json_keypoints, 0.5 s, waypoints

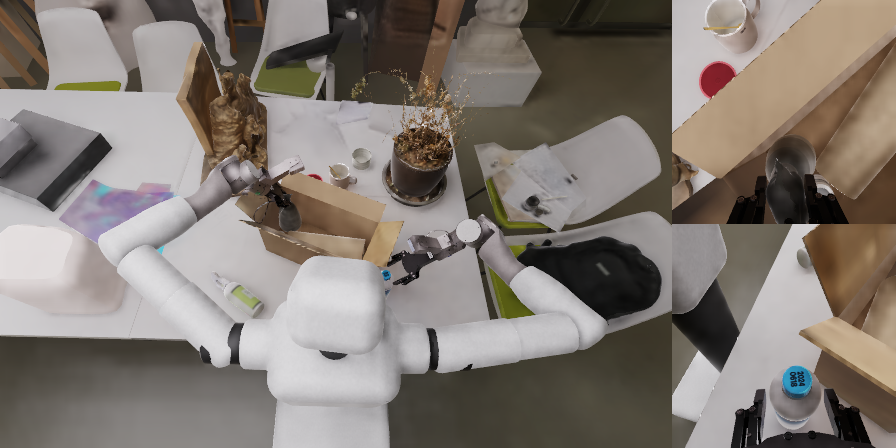R 264 -178 208, -24 75 -62, 96 30 -2, 55. L 516 179 224, 30 -35 -89, -88 -46 -12, 36. Camera -140 2 1215, 49 0 -87, 3 -100 1
{"right": {"points": [293.4, -267.7, 281.4, 228.4, -188.8, 208.1, 300.3, -166.5, 206.9]}, "left": {"points": [479.0, 221.0, 330.9, 491.1, 166.3, 221.1, 539.9, 192.1, 227.8]}}

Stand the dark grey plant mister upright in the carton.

{"right": {"points": [293.7, -267.7, 281.5, 228.0, -189.1, 208.2, 300.9, -166.4, 207.0]}, "left": {"points": [478.8, 221.2, 310.4, 506.6, 174.8, 202.8, 524.2, 184.1, 205.2]}}
